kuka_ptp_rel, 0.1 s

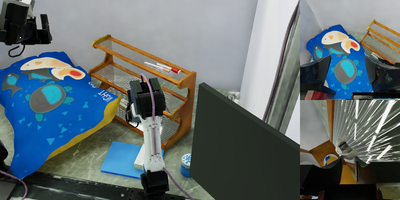R joints 25 109 47 22 10 104, 427 -105 46, 77 15 -62, -63 -3 -78, 28. L joints -41 76 110 -59 -44 -21, 296 199 456, 95 10 -30, 13 -99 5, 87. Camera -710 -437 1030, 77 17 -61, 21 -98 0

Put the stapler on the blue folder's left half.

R: PTP_REL {A1 0.04, A2 -0.37, A3 0.08, A4 -0.61, A5 0.11, A6 0.12}
R: GRIP(24.3)
L: GRIP(87.6)
